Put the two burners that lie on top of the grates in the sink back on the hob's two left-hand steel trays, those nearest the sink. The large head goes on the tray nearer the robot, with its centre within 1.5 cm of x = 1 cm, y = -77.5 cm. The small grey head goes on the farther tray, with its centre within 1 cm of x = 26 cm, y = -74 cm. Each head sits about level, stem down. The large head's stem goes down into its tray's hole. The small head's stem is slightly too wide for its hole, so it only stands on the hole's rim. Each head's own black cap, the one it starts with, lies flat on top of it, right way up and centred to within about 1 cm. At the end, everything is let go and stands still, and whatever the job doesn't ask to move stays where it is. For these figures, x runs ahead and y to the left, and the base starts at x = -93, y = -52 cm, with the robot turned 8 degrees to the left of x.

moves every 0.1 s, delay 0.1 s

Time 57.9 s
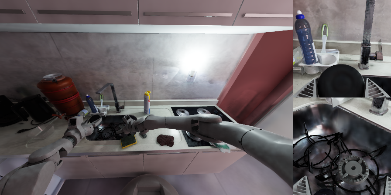C533 R442664371443568546565503576118e565582301 L398621359487540591599501514076e430598201 E500533

R503499504e500497503
R502500502
hold
R502501500
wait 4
R497504504499501500492
R493508507499501500492
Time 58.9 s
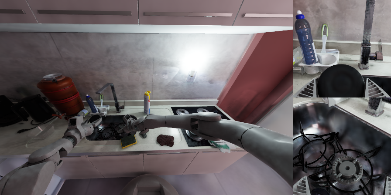C533 R443664373445569547565500576117e564581303 L398621359487540591599501514076e430598201 E500533

R490509507499501501484
R489508507499500501487
R489508508499500500492
R489508508
R489508507499501501500
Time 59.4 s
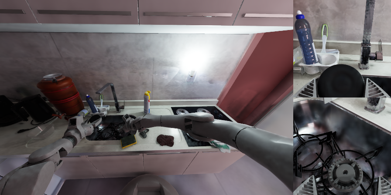C533 R440668377446570546566502575097e557581302 L398621359487540591599501514076e430598201 E500533

R490507506
R491509505
R491510505
R491512504
R493508502
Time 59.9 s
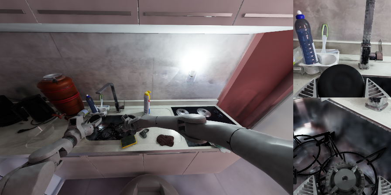C533 R436673381446570546567503574097e549582300 L398621359487540591599501514076e430598201 E500533

R493507502
R493508503
R495506502
R496503500
R498501499
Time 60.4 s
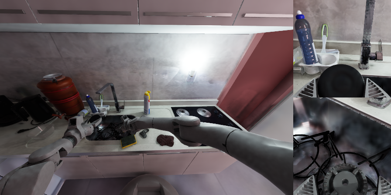C533 R434676383445570546567503574097e543582298 L398621359487540591599501514076e430598201 E500533

R500500498
R500500498
hold
R500501499500500499492
R500501499500500499492
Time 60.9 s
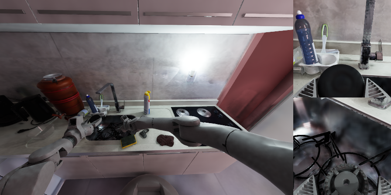C533 R433676382445570546567503574095e543582297 L398621359487540591599501514076e430598201 E500533

R500500499500500500484
R501500500500500500484
R500500500500500500484
R499499500500500500484
R500500500500500500492
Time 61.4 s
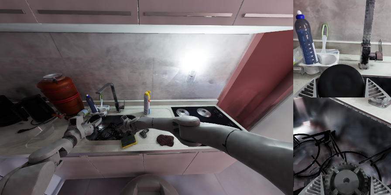C533 R433676382446570546567503574072e543582297 L398621359487540591599501514076e430598201 E500533

R500500500500500500484
R500500500500500500492
R500500500500500500492
R500493500501500500492
R500486500
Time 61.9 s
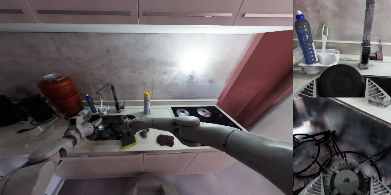C533 R433676382446570546567503574072e543582298 L398621359487540591599501514076e430598201 E500533

R500472500
R500462502
R500455502
R501453502
R509454496
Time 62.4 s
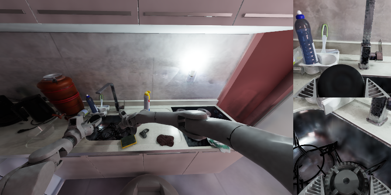C533 R433661381446570546567503574072e551578303 L398621359487540591599501514076e430598201 E500533

R517455490
R525462486503501503490
R528468484507503506490
R530475481508504507490
R530477479507504507490
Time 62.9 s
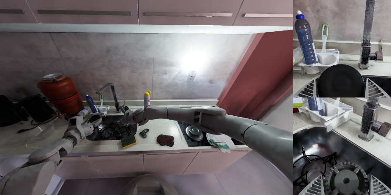C533 R442642375443564552568501573072e569576305 L398621359487540591599501514076e430598201 E500533

R531478478507504507490
R531480477508504507490
R520490485504503504490
R508499493
hold
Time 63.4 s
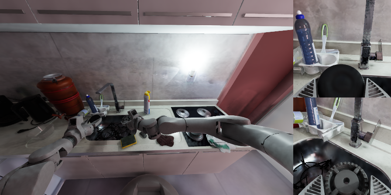C533 R454633368441552562572500569072e587581297 L398621359487540591599501514076e430598201 E500533

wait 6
B502493495
B503488490
B503484485
B503480483
B504479482
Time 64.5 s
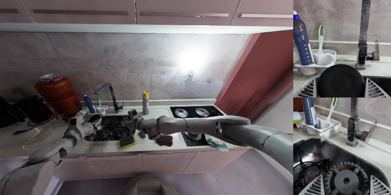C532 R459632370443552563574500567072e590580297 L403620363489540591599501511076e431598204 E500533

B504479482
B504478482
B504478482
B504478482
B504478481
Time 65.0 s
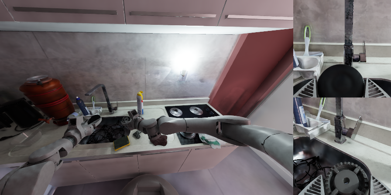C532 R458633368442552563574500568072e589580296 L402621361489540591599501512076e431598202 E500533

B504479481
B504479481
B504479482
B504479482
B504478482
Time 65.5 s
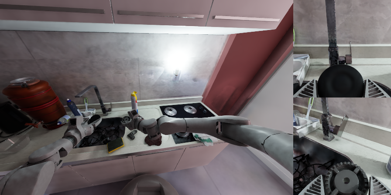C533 R459633369443552564575500566072e589581295 L403621363490540591599501510076e429599203 E500533

B504478482
B504478482
B504478482
B503479482
B503479482
